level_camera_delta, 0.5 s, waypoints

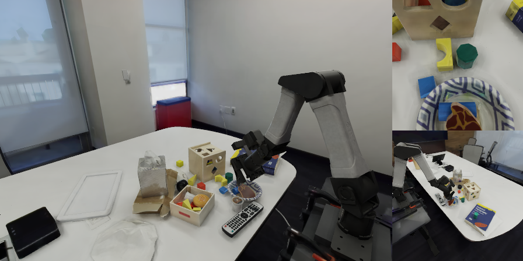R 199 516 730, -29 77 57, 88 -2 47, 68. Camera 602, -1 36 93, 100 2 0

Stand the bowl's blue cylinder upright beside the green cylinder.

R485547532500500500499
